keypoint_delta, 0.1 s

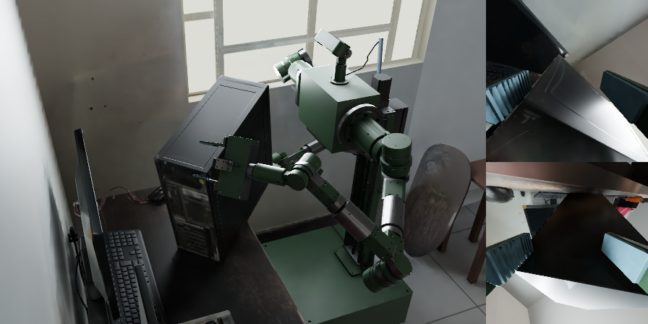R 3 1144 1583, -56 -22 -80, 82 3 -58, 86. L -110 772 1137, -85 13 51, 20 -81 56, 86. Camera 1201, 0 56 83, 100 0 0

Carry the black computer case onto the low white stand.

R500490498505498497498499503 L496501492501496502500505498
